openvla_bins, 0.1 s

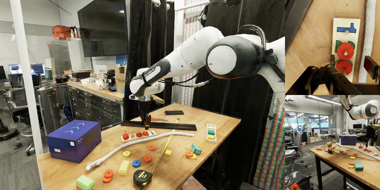R 17 189 856, 4 97 25, 31 23 -92, 51. Camera 470, -3 -97 -25

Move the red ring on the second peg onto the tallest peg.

128 132 129 128 128 128 154
